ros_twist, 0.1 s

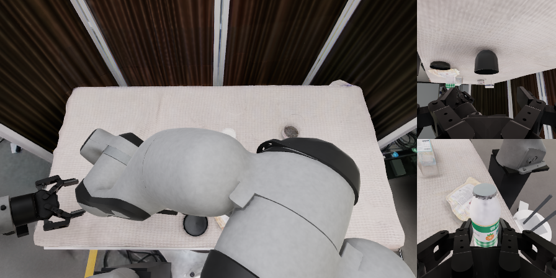R 246 53 112, -33 -68 -66, -93 33 12, 35. L 262 364 136, 37 -80 -47, 91 42 0, 85. Camera 110 -4 879, 41 0 -91, 0 -100 1

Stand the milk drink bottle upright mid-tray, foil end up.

right_twist: {linear: {x: -0.077, y: -0.021, z: -0.004}, angular: {x: -0.50, y: -0.04, z: -0.29}}
right_gripper: {position: 0.000}
left_twist: {linear: {x: 0.000, y: 0.000, z: 0.000}, angular: {x: 0.00, y: 0.00, z: 0.00}}
left_gripper: {position: 0.085}
